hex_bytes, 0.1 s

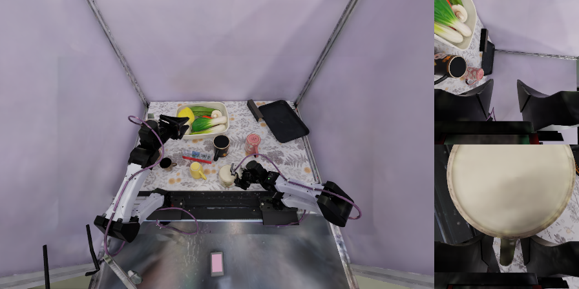R 102 932 304, -71 67 21, 29 0 96, 47. L -151 606 471, 41 24 88, 16 -97 19, 45. Camera 972, -1 86 51, 100 1 0

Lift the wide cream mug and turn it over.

8008008008008008007717FE80680680080080077E
